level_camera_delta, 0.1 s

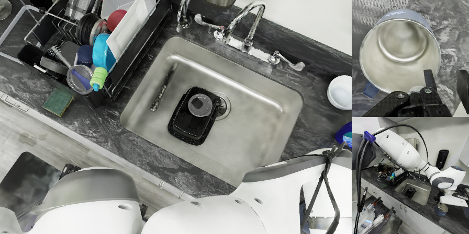R 357 791 -10, 0 100 3, -99 -1 15, 26. Camera 943, 0 95 30, 100 0 0

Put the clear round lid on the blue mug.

R499500496497500500501
